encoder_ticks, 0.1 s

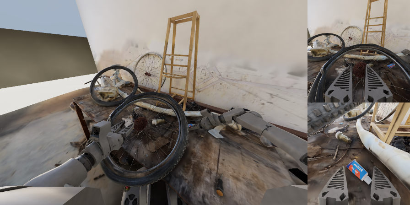R joints -55 -60 -18 -83 28 -22 57, 441 -289 22, 43 61 -67, 81 -59 -1, 106. L joints 133 8 -14 -169 -14 31 -11, 251 175 222, 93 -26 -26, -27 -96 1, 50. Base. Camera -117 26 578, 86 0 -50, 0 -100 0
1425,1368,1841,1108,2364,1802,2696,106,3561,2145,1890,123,1884,2402,1926,50,0,0,2048

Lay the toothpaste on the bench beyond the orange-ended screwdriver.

1425,1368,1841,1109,2364,1803,2696,97,3561,2145,1890,123,1884,2402,1926,51,0,0,2048
